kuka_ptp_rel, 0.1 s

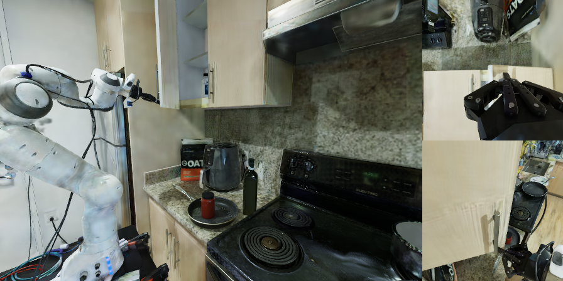R joints 15 -45 28 -124 -37 130 63, 374 304 617, 93 -8 -37, 9 100 3, 0. Camera -36 -738 541, 61 78 -15, 79 -62 -1

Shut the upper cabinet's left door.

PTP_REL {A1 -0.02, A2 0.18, A3 -1.10, A4 -0.43, A5 -0.28, A6 1.24, A7 -0.57}
GRIP(0.2)
